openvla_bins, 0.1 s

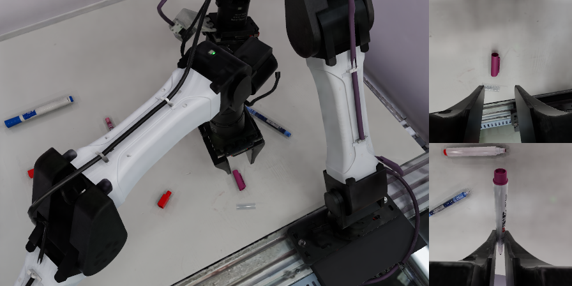R 56 -176 846, -11 70 70, -32 -69 65, 9. L 42 31 730, 8 37 92, 91 -40 8, 38. Camera 718, 0 -50 -86

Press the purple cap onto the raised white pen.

128 128 128 128 128 128 0 129 129 129 129 129 129 114
